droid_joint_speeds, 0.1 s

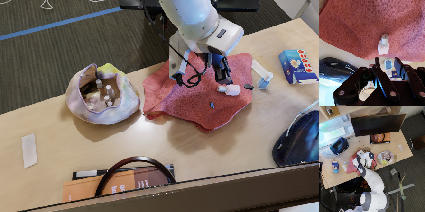R joints -48 45 47 -115 3 146 -104, 605 70 104, 4 54 -84, -100 1 -3, 36. Camera 965 -126 607, -45 0 -89, -2 100 1

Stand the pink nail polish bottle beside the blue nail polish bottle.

[0.03, -0.01, -0.06, 0.03, -0.05, -0.02, 0.02, 0.59]
